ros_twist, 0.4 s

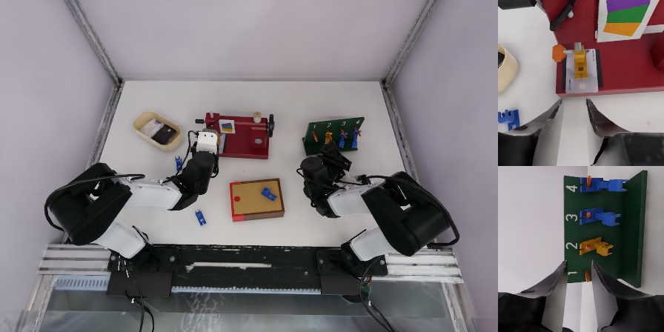R 329 -268 120, 78 -60 -16, -24 -6 -97, 24. L 329 130 94, 95 -5 -32, -9 -99 -10, 23. Camera -147 -22 874, 48 2 -88, 2 -100 -1

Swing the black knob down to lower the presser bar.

right_twist: {linear: {x: 0.000, y: 0.000, z: 0.000}, angular: {x: 0.00, y: 0.00, z: 0.00}}
right_gripper: {position: 0.023}
left_twist: {linear: {x: -0.018, y: 0.033, z: 0.039}, angular: {x: 0.66, y: -0.10, z: -0.17}}
left_gripper: {position: 0.022}
